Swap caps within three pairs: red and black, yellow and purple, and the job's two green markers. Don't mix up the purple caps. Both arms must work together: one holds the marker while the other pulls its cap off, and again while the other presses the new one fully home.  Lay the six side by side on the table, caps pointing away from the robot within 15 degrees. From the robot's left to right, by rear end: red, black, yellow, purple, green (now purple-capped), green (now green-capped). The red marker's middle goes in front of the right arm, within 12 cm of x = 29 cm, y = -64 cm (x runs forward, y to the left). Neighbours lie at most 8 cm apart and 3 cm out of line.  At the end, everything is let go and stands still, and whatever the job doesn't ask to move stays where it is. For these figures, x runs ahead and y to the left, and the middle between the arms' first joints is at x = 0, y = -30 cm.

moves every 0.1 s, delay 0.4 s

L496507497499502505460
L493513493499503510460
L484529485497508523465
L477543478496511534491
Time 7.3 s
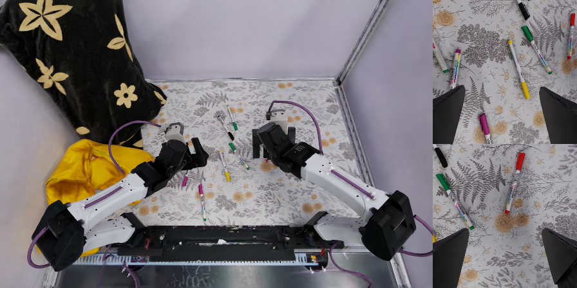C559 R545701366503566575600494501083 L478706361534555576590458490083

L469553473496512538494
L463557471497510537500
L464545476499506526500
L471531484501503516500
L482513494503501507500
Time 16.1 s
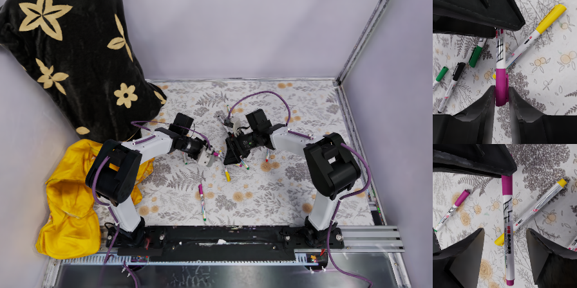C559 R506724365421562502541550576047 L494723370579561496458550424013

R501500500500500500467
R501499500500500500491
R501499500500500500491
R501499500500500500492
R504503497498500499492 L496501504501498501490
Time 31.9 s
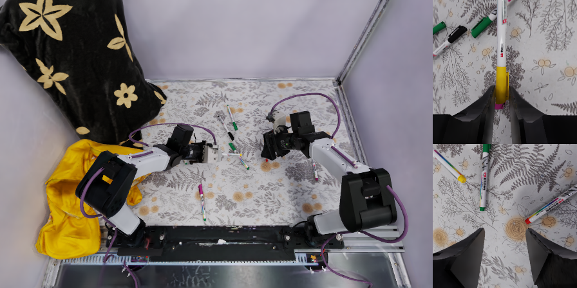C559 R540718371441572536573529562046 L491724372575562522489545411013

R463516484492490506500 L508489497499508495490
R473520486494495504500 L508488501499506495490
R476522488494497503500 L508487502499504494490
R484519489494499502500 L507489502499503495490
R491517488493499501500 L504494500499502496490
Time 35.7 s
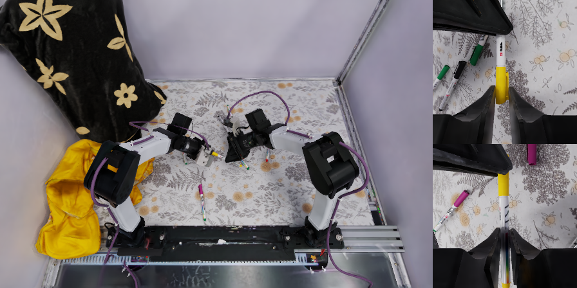C559 R505725366421561501540550576010 L493722370580560497459550424013

R513507487495501496491 L494499507503499503490
R510502494 L497497504503501501490
R508496500504500502492 L501495499501505498490
R505490506509499505492 L503493496499507496490
R503486509512498506492 L505492492497509494490
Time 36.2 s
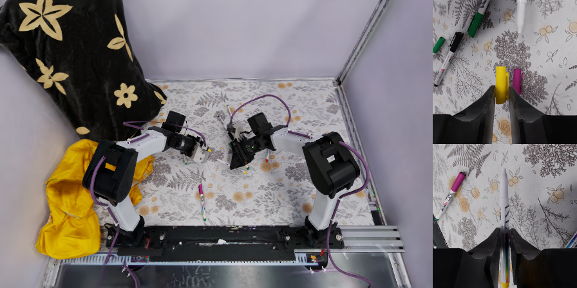C559 R510729360425567495545556570010 L486724376575566505463549421013

R500483513514498508492 L508492487496510493490
R500487511511498507492 L507494486496509494490
R501493507507498505492 L506495488496507496490
R501498504504499503492 L505495491497505497490
R502500502503499502492 L504495493497503497490
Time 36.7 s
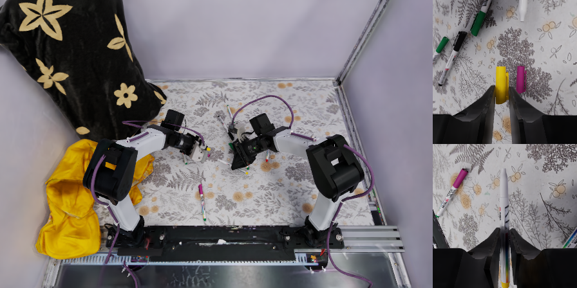C559 R511727360424565498544553572010 L486724377576565504461551423013

R502500502502499502492 L503496493497503497490
R502500501 L503496493498503497490
R502500501 L503496494498502498490
L502497497
L501497499
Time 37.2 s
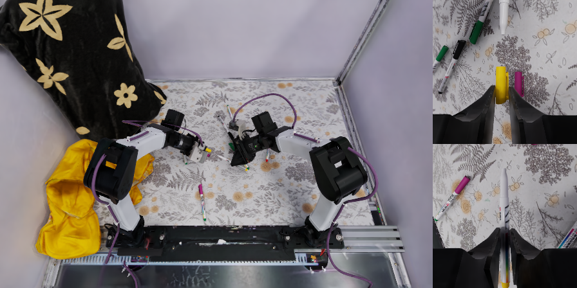C559 R511724362422563501542550576010 L486723375578563500459550424013

L501498500
hold
hold
hold
L501502506495500503490
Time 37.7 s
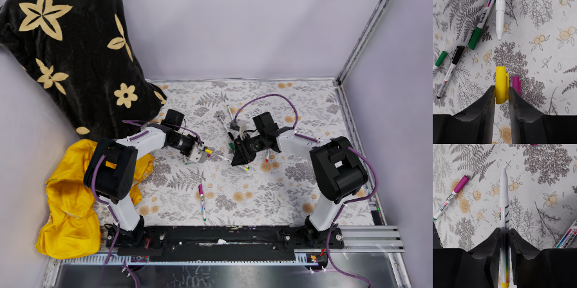C559 R511724362421561501540550577010 L487722374579561497459549423013

L502504512489501506490
L505510526476501513490
L504519532463501519490
L499530524460500521490
L491539507460500521490
L483540482468500518490
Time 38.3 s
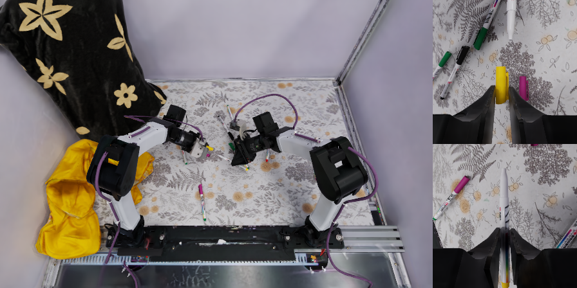C559 R511724362421561501540550577010 L489721378578562494457546422013

L483534477478500513490
L484526477487500510490
L488521485494500507490
L489520489495500506490
L490518490496500506490
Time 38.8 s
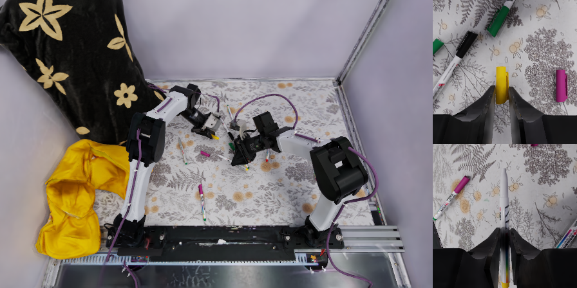C559 R511724362421561501540550577010 L494730393568567471452511413013

L492514494497500505490
L492514493497500505490
L492514494497500505490
L492514494497500505490
L493513494498500505490
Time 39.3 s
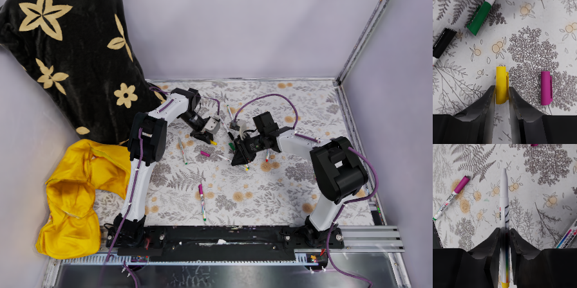C559 R511724362421561501540550577010 L492733390567567467452504412013

L494511494498500504490
L496507497
hold
hold
L501499501
L501498501
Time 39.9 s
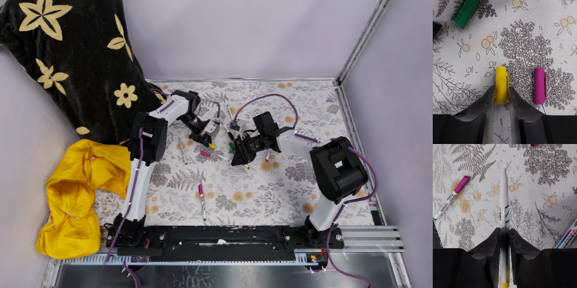C559 R511724362421561501540550577010 L490736388564569465452500412013

L501498501
L501498500
L501498500
hold
hold
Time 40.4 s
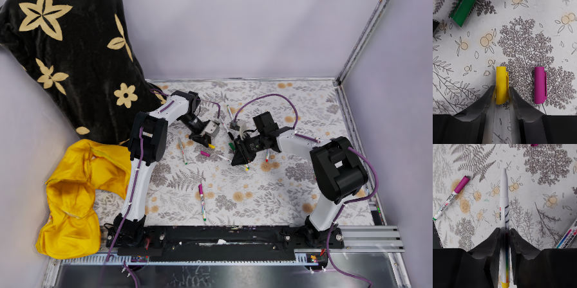C559 R511724362421561501540550577010 L490737388563569465452500413013

hold
L501498500500500499516
L501498500500500499516
L501498500500500499514
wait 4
L501484500
L501469500
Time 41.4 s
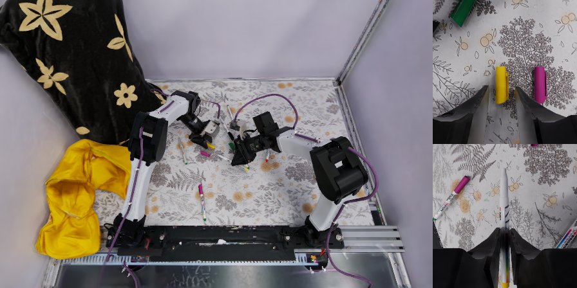C559 R511724362421561501540550577010 L490737388563569465452500413028

L501455500
L501443501
L495457491500499500508
L489474479500499500508
L483501469500498501506
L481520468
L488526485505498500500
L496524502507499499500
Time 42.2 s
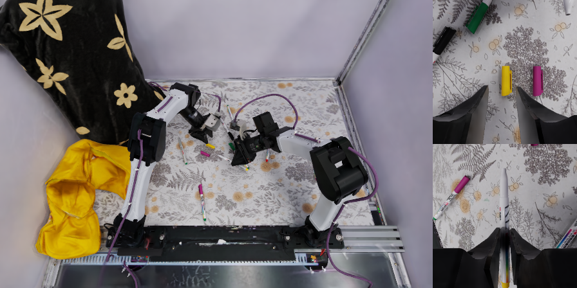C559 R511724362421561501540550577010 L490728388563569465452500412032

L501514514509499498500
L502508513507499499500
L499506507504499500500
L498504504
L498503502
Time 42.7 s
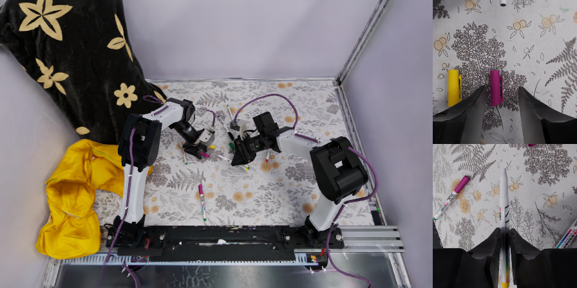C559 R511724362421561501540550577010 L485736376562569463453496412035

L497502501
L497502500
L497502500
L497502500
L497501501
